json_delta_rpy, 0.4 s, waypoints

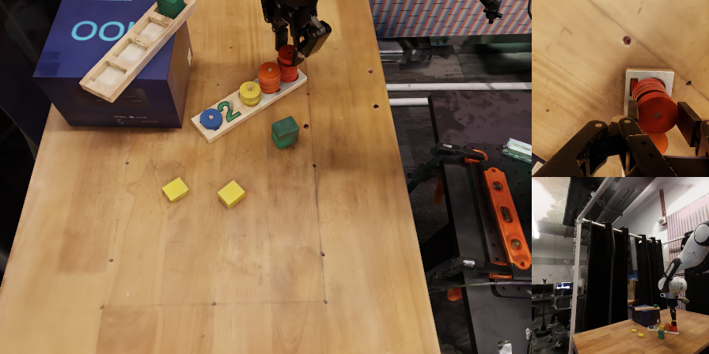R 533 -152 69, 0 0 -100, -70 72 0, 36. Camera 530 328 552, 4 -45 -89, -100 -9 0

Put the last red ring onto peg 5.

{"arm": {"position": {"x": 1.7, "y": -0.9, "z": -4.7}, "rotation": {"roll": 0.0, "pitch": 0.3, "yaw": 0.0}, "grip": 0.00}}
